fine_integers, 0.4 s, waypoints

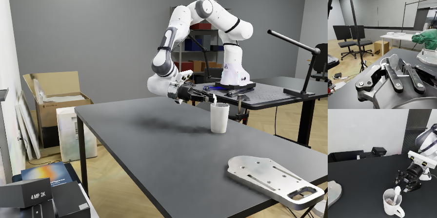R 456 325 151, -49 86 -12, 87 50 0, 30. Camera 1274 1206 417, -51 -82 -26, -85 53 0
45587,32511,15093,-8781,-15136,-7786,2999

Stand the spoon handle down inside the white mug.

45587,32511,15093,-8781,-15136,-7786,6951
